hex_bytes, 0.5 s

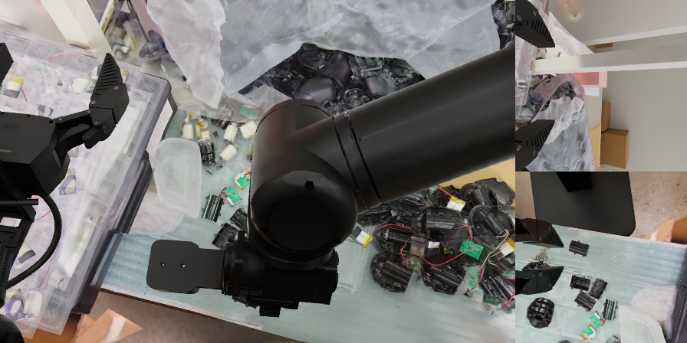R 20 700 64, 0 100 0, 7 0 100, 32. L -210 493 297, 9 29 95, 99 1 -10, 108. Camera 750, 0 95 30, 100 0 0

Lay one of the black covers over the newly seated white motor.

8E277281F7EE80C9EEAFC800800800800800800000
